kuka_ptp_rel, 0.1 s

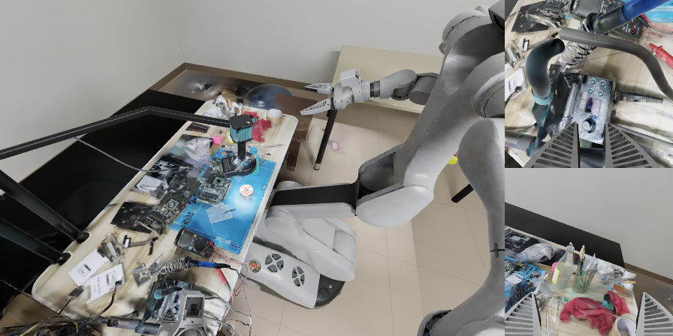R joints -155 18 3 -168 -30 -18 28, 360 -262 264, 93 -1 -37, 11 -94 31, 119. L joints 90 69 -1 -64 -6 -16 -57, 504 553 71, 51 -27 -82, -84 -38 -39, 29. Camera 288 576 748, 23 -63 -74, -94 -34 0

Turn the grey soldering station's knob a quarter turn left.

L: PTP_REL {A1 -0.92, A2 -0.45, A3 0.73, A4 0.56, A5 0.50, A6 -0.21, A7 0.04}
